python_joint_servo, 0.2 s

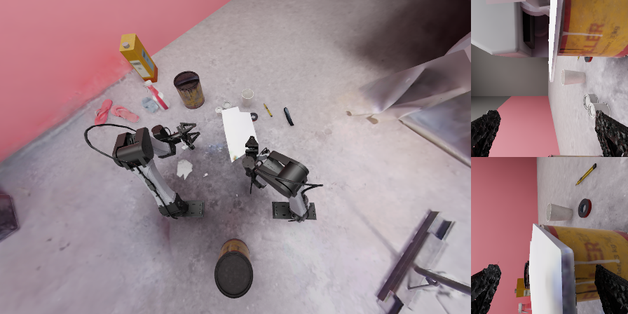R joints 49 126 32 74 50 98, 356 -76 212, 98 -6 -21, -21 -13 -97, 93. L joints 19 134 52 61 78 109, 429 248 227, 49 -87 -6, -5 4 -100, 93. Camera 64 0 907, 29 2 -96, 2 -100 -2
right.servo_j([0.849, 2.203, 0.558, 1.300, 0.871, 1.711])
right.gripper.move(0.093)
left.servo_j([0.327, 2.342, 0.909, 1.062, 1.364, 1.911])
left.gripper.move(0.093)

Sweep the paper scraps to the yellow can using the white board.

right.servo_j([0.847, 2.208, 0.573, 1.323, 0.860, 1.693])
right.gripper.move(0.094)
left.gripper.move(0.094)
